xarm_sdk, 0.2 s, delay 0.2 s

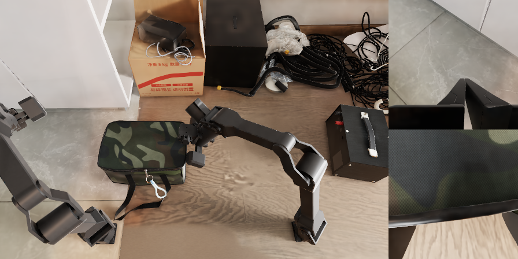R 274 57 104, 3 49 -87, 100 -9 -1, 86. L 249 558 308, 47 43 -77, 66 -75 -2, 0. Camera -127 41 881, 53 -1 -85, -1 -100 0
right.set_servo_cartesian([274.2, 57.2, 103.9, -179.1, -29.5, 84.7])
right.set_gripper_position(850)
left.set_servo_cartesian([248.9, 557.5, 307.6, -178.8, -39.5, 40.9])
left.set_gripper_position(0)

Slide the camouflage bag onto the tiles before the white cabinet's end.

right.set_servo_cartesian([272.1, 151.4, 102.8, -178.9, -39.3, 83.6])
left.set_servo_cartesian([249.0, 557.5, 307.6, -178.7, -39.5, 40.8])
